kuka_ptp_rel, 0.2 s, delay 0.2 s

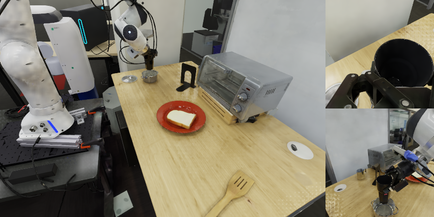R joints 24 12 7 -128 110 154 46, 533 364 186, 37 72 -59, 89 -46 -1, 74. Camera 351 -667 550, 20 76 -62, 97 -26 0

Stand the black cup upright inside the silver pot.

PTP_REL {A1 0.40, A2 -0.06, A3 -0.40, A4 -0.05, A5 0.02, A6 -0.08, A7 0.04}
GRIP(33.2)
